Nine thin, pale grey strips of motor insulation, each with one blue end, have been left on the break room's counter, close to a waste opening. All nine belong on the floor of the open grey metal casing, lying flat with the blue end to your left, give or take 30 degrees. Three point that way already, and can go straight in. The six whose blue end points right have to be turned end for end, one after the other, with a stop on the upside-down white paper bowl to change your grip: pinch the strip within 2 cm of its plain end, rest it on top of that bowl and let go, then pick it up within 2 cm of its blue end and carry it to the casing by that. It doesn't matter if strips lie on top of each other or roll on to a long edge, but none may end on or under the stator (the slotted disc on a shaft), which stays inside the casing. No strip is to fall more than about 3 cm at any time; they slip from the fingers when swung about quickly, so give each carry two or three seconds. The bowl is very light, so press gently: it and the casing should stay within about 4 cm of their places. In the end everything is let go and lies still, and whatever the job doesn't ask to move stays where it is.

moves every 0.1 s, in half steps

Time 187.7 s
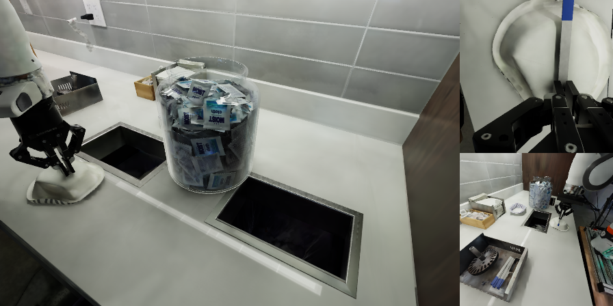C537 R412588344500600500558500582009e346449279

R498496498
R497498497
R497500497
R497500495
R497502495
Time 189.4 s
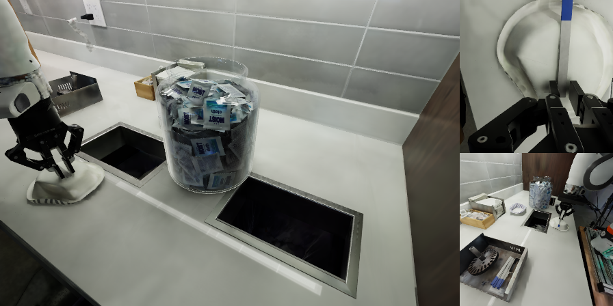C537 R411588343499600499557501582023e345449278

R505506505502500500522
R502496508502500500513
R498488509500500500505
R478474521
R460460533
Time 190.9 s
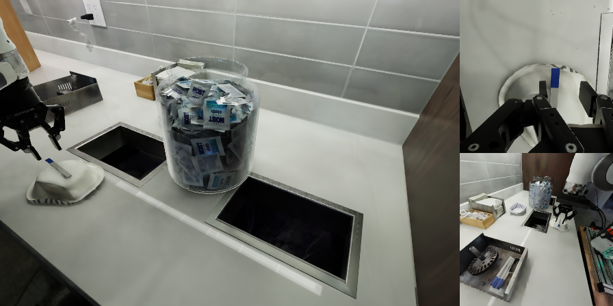C537 R396584355500600501556499583040e340451274

R486486503
R486486503
R489488505
R495490503
R498496500
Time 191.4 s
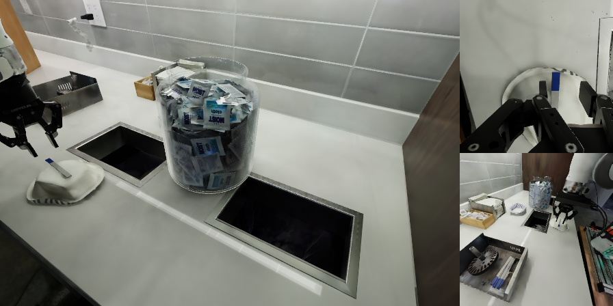C537 R394582356500600500558500582040e339451274

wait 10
R500506498
R499510496
R497526495
R497540495
R498544498
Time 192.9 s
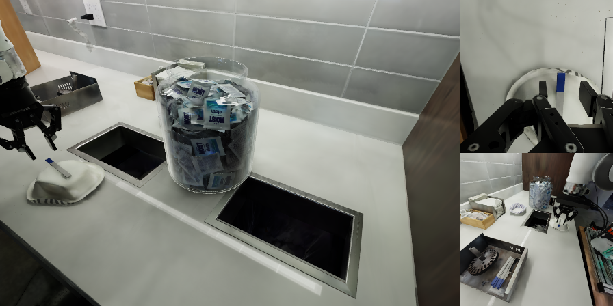C537 R394584355499600499558502582040e340451274

R501544504
R504536507
R504528507
R506520507
R506514507
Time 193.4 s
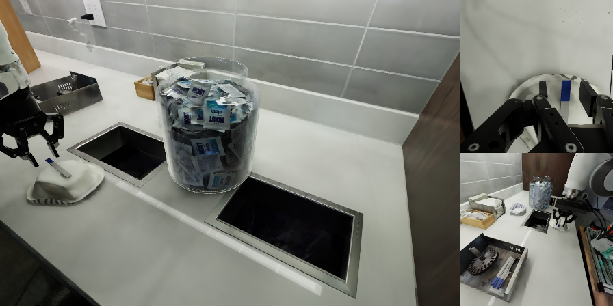C537 R393589354498600498557503582040e343450278

R506510507
R508508507
R508506507
R508506507
R505508505503500497460
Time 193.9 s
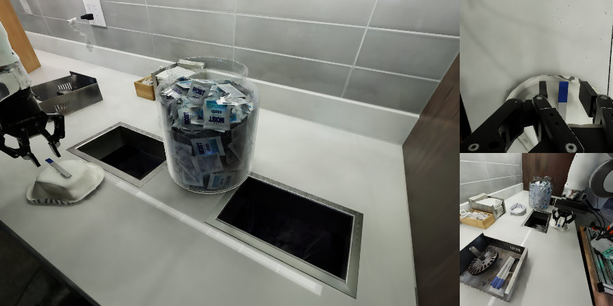C537 R393589355499600499557501582039e344450279

R504506501502500500460
R502504500502500500462
R502502500500500500472
R502498500500500500481
R500494500500500500490
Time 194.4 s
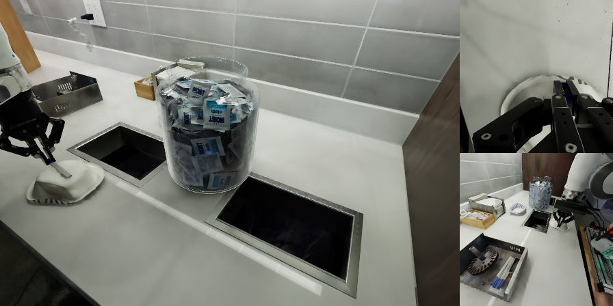C537 R394590355500600500558500582009e344450279

R500476500500500500491
R500458500500500500491
R492428512500500500491
R484402520
R462396549
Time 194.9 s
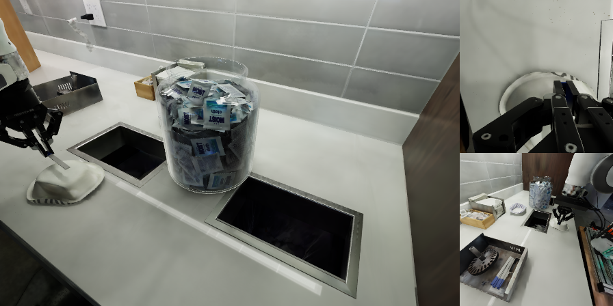C537 R394583358501600500558500582009e341450276

R440400572498500502491
R416428600497498505491
R401452618493498508491
R393474630492500510491
R391490637490502512491
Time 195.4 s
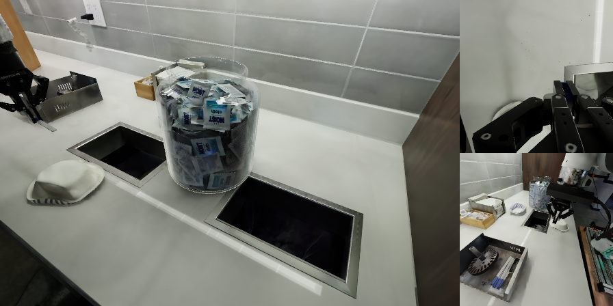C537 R380572376503600501557498582009e340451278

R394498642490502512491
R400500643488500511491
R405498644488500511491
R407498645488500511491
R407498645488502509491
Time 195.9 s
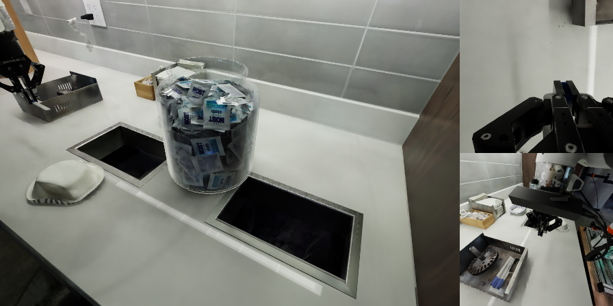C537 R362572402499600500556501583009e353451297

R409498647488502509491
R407498647488502509491
R407500647487500507491
R411500644487500505491
R413502644487502505491
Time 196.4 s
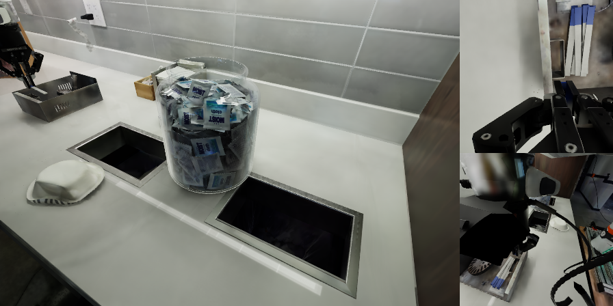C537 R343572427495600498556505583009e366459319

R427504626488502503491
R442504611488502501491
R466512577489502498491
R483518553491500498491
R496536529493500495491
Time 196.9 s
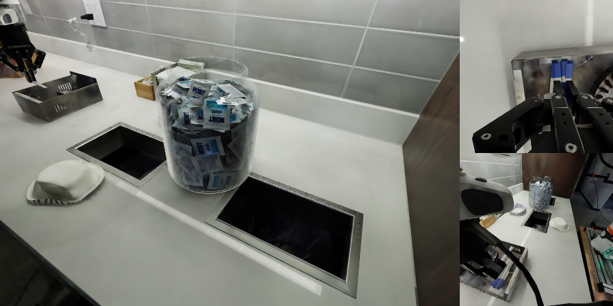C537 R333575443491599495556509582009e369471336

R505552515492500493491
R508560508494500493491
R506564507496500493491
R505546511499500494491
R503530512501500494491
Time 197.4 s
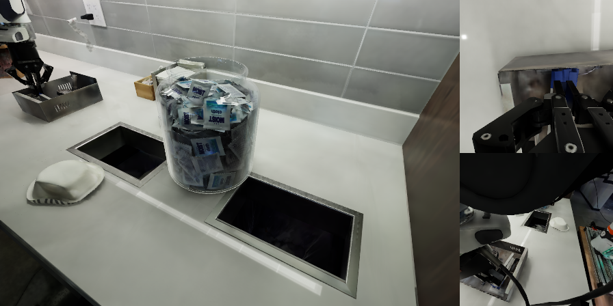C537 R333587443491599491556512582009e370476341

R505510511501498494491
R505498511503498493491
R506492511503498493491
R506492511503498493491
R506492509501498494491
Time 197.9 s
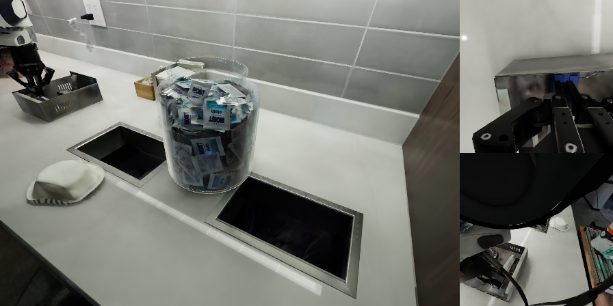C537 R333589443491599492556512582009e370477342

R506492509501498494491
R506492507501500494491
R505492503
R504494499
R505496497
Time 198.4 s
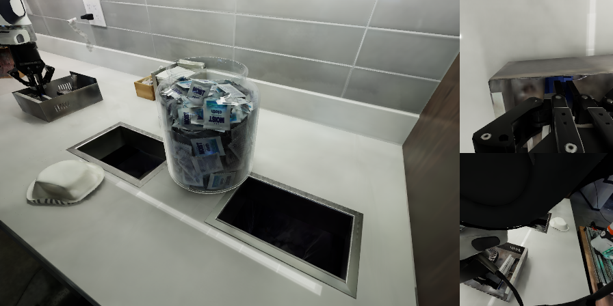C537 R333588445494600493556509582009e369477343

R505496493
R505496493
R503496493
R501496496
R501498496
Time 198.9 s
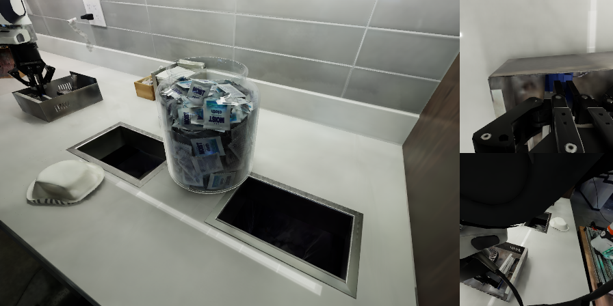C537 R334588445494600492557510582009e369478343

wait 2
R500500498
R500504498
R500512498
R500520498
R500528498
R498534498
R496538501
R495538503
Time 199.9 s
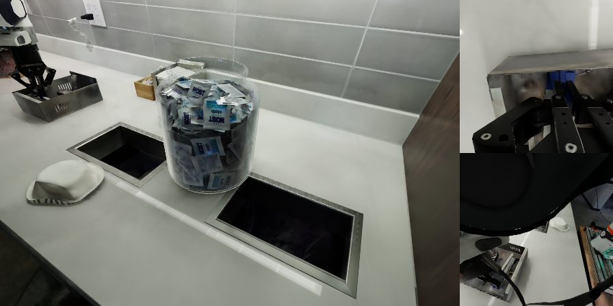C537 R334590443495599491557510582009e368478343

R493534506
R493528508
R494522510
R492520510
R492518512
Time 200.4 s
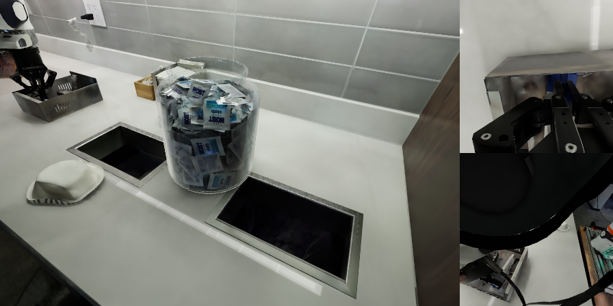C537 R334592443495599490557511582009e368479343

R494518510
R495514507502500502514
R498508502502500502509
R498500502500500500509
R500496500
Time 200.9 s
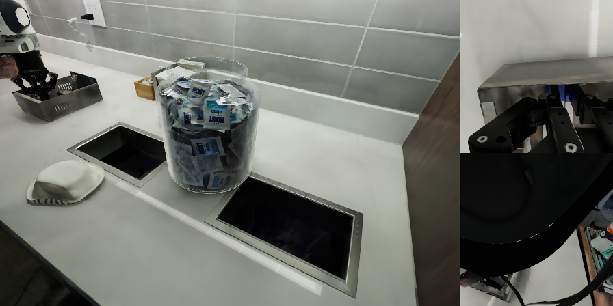C537 R333594444494599492557510582018e369480344

R500480500
R502464500
R502424500
R502386498
R500348492
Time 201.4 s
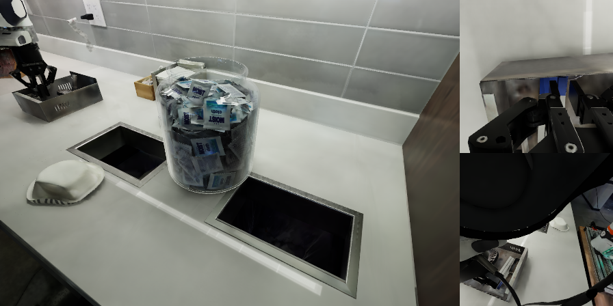C537 R334587446495600494557507582018e368477342

R497326484496498501500
R496338482502498498500
R498360480505496497500
R497404476505496497540
R498442474503496497540
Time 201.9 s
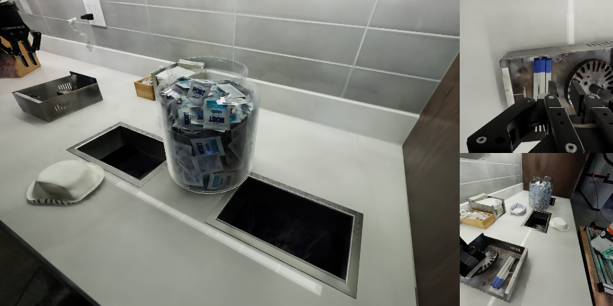C537 R334562448499600501558500582021e365469334

R499474469498496498540
R498490472496498501540
R498496474494498501540
R499494478496498501540
R500492480497498503534
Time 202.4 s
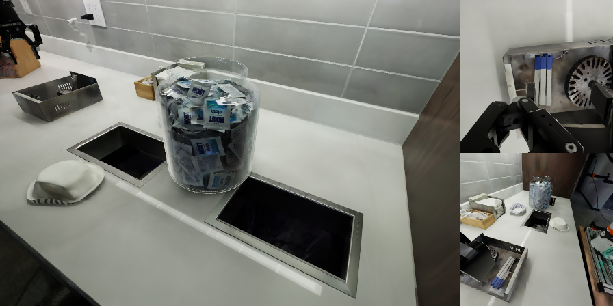C537 R334560447501600501557499582068e364467332

R500492480497498503525
R498492482497498503516
R501492485497498503508
R500494490
R500498492
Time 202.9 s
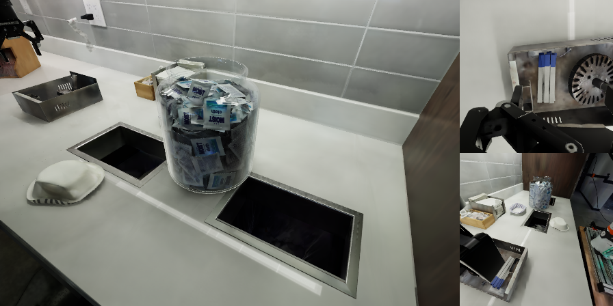C537 R334559445500600501557500582088e364466331

R499500496
hold
hold
hold
hold
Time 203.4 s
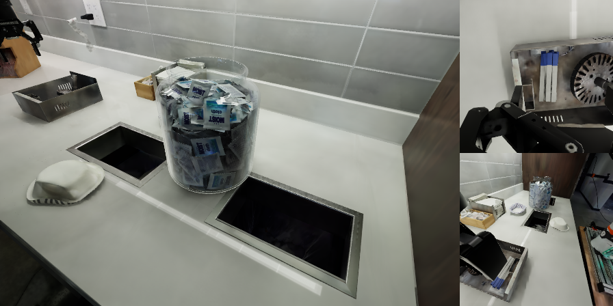C537 R334559444499600500557501582088e364466331

hold
hold
hold
hold
hold
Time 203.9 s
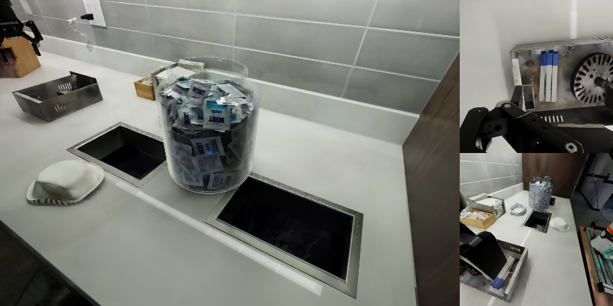C537 R334559444499600500557501582088e364466331

hold
hold
hold
hold
hold
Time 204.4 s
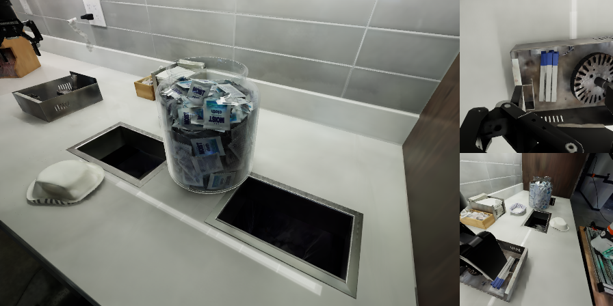C537 R334559444499600500557501582088e364466331

done
